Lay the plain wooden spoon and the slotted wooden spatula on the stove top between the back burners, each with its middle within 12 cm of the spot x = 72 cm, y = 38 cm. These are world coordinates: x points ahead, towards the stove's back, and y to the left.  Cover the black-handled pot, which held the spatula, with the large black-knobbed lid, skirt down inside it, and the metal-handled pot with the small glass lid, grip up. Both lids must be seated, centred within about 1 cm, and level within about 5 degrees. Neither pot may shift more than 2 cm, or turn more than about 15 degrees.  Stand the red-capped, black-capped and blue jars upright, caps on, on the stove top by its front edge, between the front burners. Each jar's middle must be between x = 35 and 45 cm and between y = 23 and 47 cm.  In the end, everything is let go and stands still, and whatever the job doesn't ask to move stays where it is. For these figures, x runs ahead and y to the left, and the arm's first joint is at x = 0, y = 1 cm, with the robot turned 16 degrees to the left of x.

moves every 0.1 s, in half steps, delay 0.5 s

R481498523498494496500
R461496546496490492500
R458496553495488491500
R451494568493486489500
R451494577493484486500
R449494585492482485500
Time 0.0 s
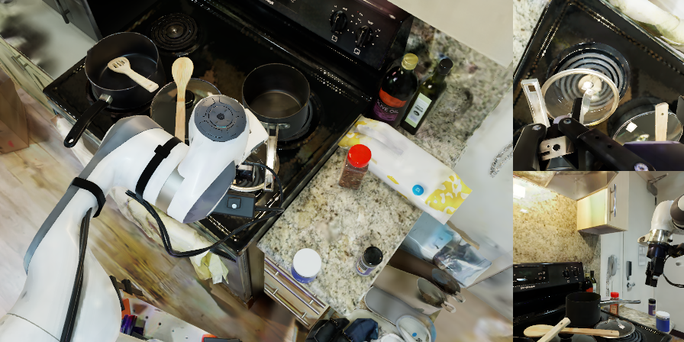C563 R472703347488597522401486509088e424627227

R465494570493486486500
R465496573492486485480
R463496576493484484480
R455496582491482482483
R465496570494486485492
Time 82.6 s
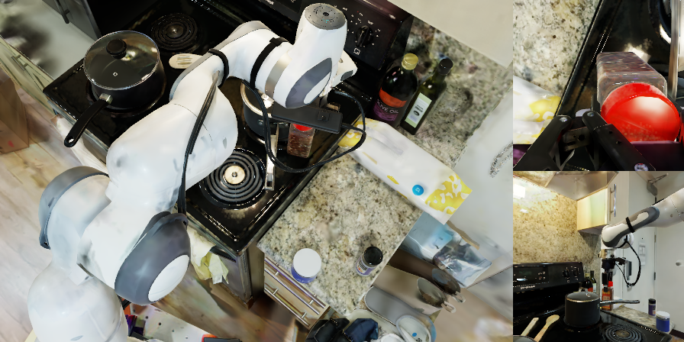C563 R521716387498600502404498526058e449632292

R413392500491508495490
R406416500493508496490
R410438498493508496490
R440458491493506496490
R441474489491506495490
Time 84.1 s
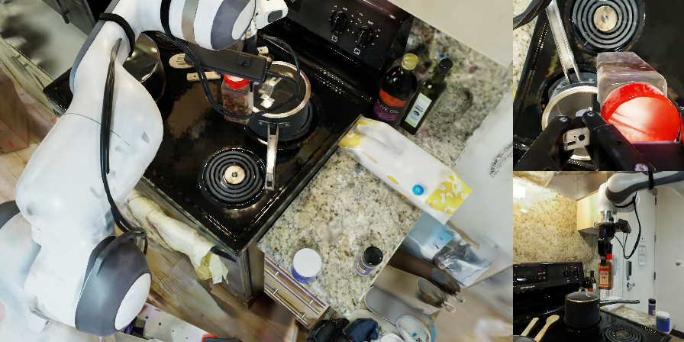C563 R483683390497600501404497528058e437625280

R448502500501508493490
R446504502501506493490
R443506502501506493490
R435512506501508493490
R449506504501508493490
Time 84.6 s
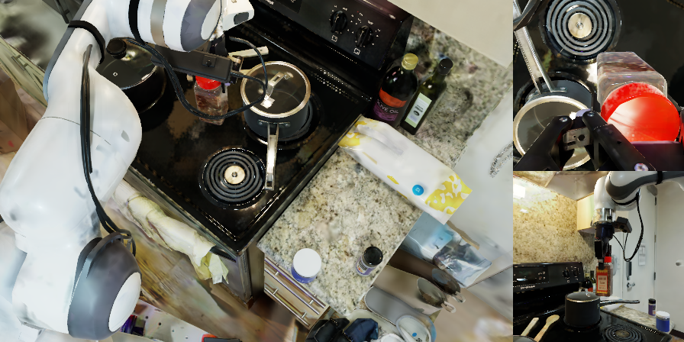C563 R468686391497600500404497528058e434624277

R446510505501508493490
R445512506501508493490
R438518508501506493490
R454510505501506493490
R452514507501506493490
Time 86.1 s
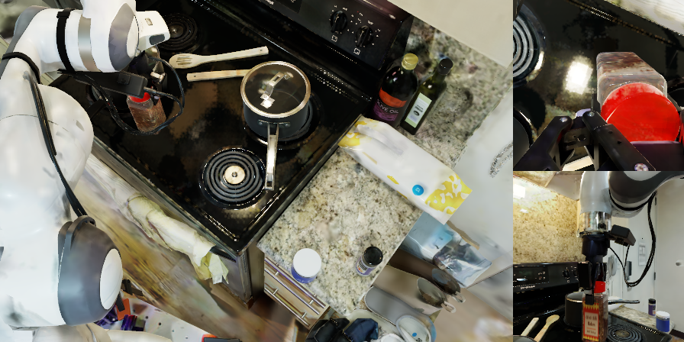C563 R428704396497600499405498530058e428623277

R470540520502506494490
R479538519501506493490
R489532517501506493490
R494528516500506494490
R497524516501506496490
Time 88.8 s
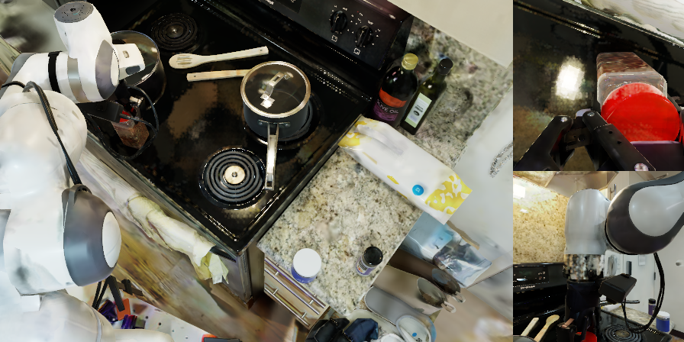C563 R411729400499600501406499533058e426626286

R501498496
R501498496
R501498496
R501498496
R501498496
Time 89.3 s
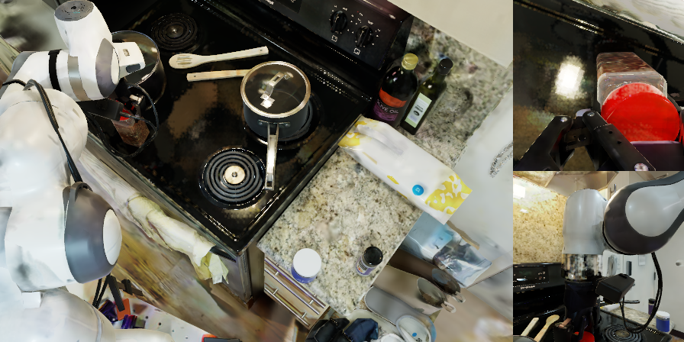C563 R411729401499600501406499533058e426627287

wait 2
R501504498
R501508498
R501512498
R500516500
R498516499
R500516500
R500512500501500498530
R500512500501500498530
R500512500501500498530
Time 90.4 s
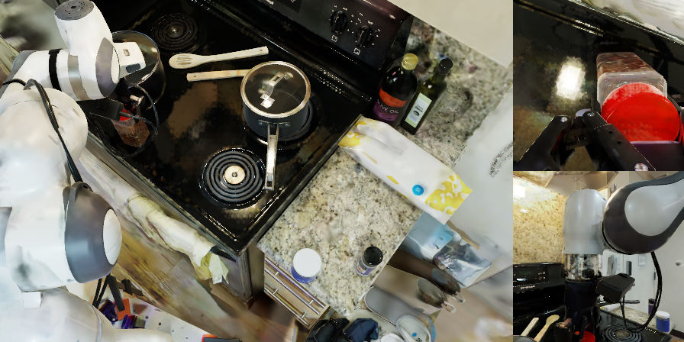C563 R412729401500600500406500533057e426627287

R498512499500500500522
R498512499502500501514
R498510499502500501505
R499508502
R499504502
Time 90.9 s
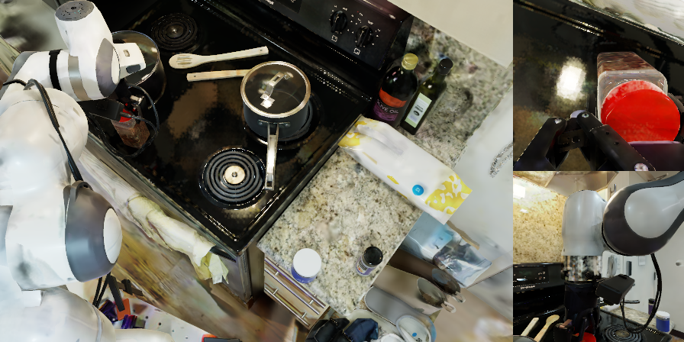C563 R412730401500600499406500533074e426627287

hold
hold
hold
hold
hold
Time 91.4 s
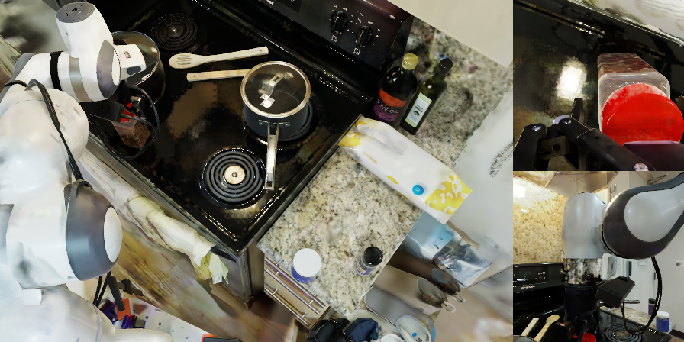C563 R412731401500600499406500533088e426627288

R497462497
R497426497
R506386484
R516360469498500499500
R538380451498498499493
R557412438500498500493
R572444430
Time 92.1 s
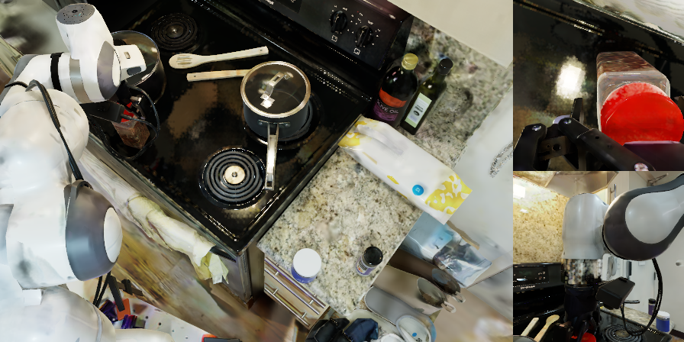C563 R412729401500600501406500533088e426626286

R560472438
R563486435496494502495
R562492432497492500495
R572492427499492502500
R557490438499494502500
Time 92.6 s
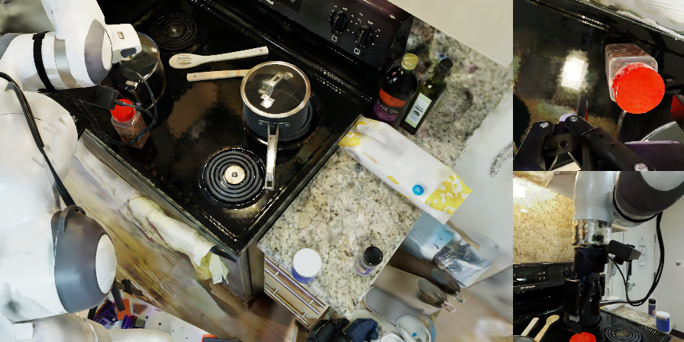C563 R417711398501600504406500534080e426624277

R561490439502494501500
R564492439502494501500
R574494437504494501500
R561496449504494501500
R564496449506494500500
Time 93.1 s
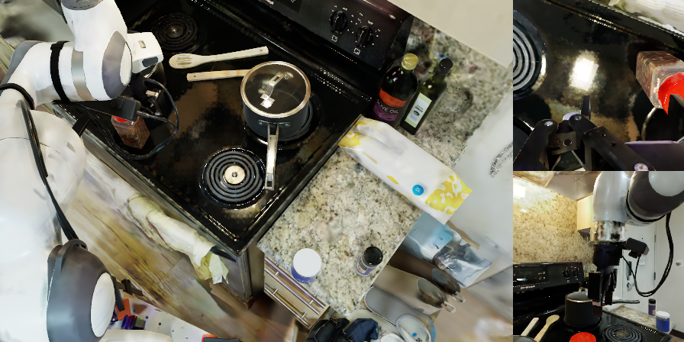C563 R431709388502600504405500532075e428622267

R566496446506494500500
R575498442504492498500
R564496452504494498500
R568498450505494497500
R571498450505494497500
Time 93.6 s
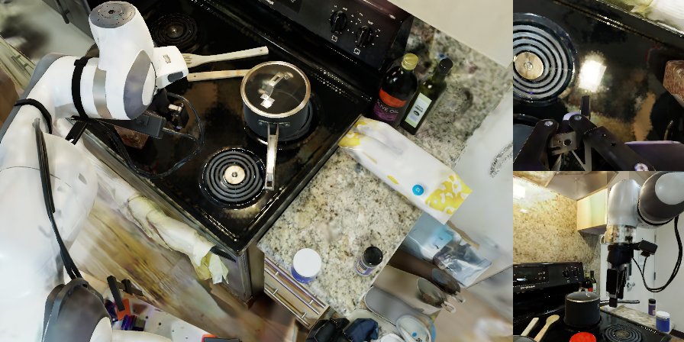C563 R442708380501600505405500532075e429621258

R579500444504492495500
R567498452504492495500
R570498451504492495500
R571498450505492494500
R580500445505494494500
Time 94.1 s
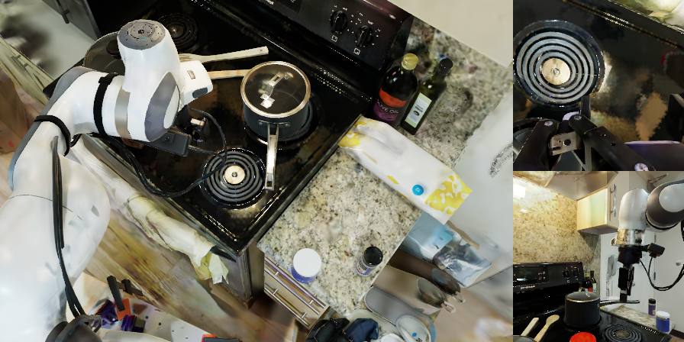C563 R454709371500600507405498530075e430621250

R566498453504494495500
R568498453505494497500
R571500453505492497500
R582500446504492495500
R567500454504494495500
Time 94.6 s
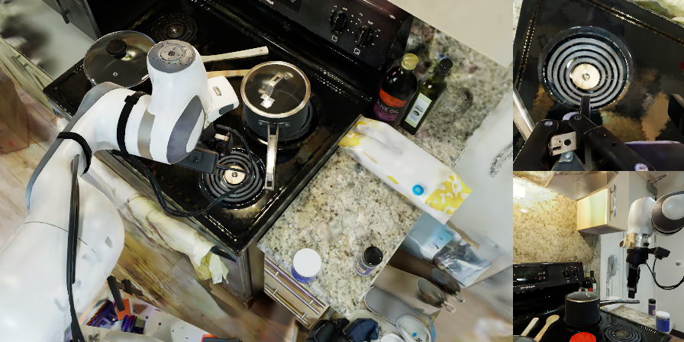C563 R466709363501600509404498529075e430622245

R568500453504494495500
R571500453504494495500
R581502448504492495500
R566500456504494495500
R569500456504494495500
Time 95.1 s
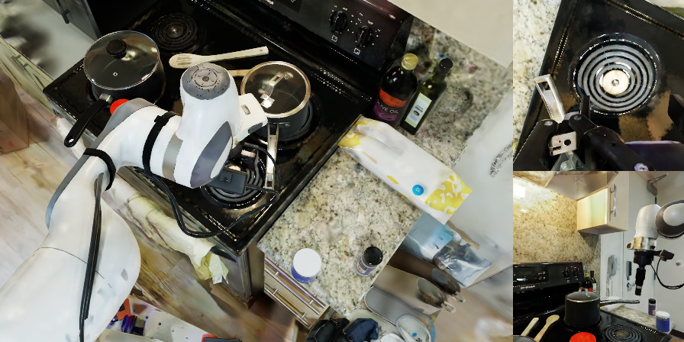C563 R479710355501599511404498527075e430623240

R571502453504494495500
R581502448505492494500
R569502456502494494500
R570502454502494494500
R573502454502494494500
